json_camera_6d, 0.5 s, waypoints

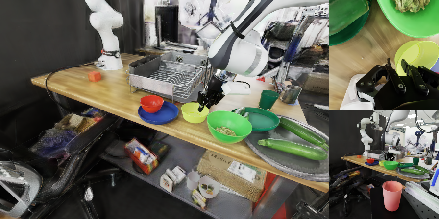R 178 -2 723, -30 77 57, -86 3 -50, 36. Camera 412, 3 -84 -53
{"arm": {"position": [0.178, -0.002, 0.723], "rotation": [0.405, 0.642, -0.652, -0.863, 0.032, -0.504], "gripper": 0.036}}

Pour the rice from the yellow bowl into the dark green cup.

{"arm": {"position": [0.201, -0.085, 0.661], "rotation": [0.407, 0.641, -0.651, -0.862, 0.032, -0.507], "gripper": 0.036}}
